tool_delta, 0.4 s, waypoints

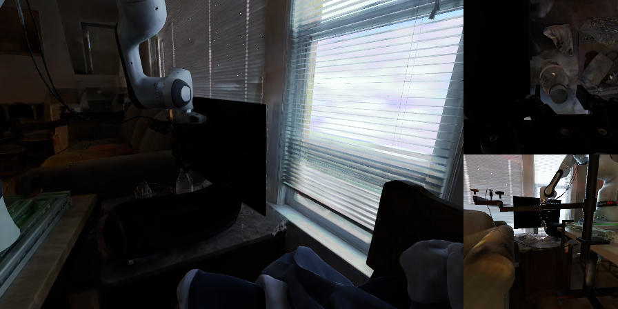R -182 288 860, -2 100 -1, -60 0 80, 62. Camera 490, 0 26 96, 100 -1 0

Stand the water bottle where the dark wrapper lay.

R493501504500500502501
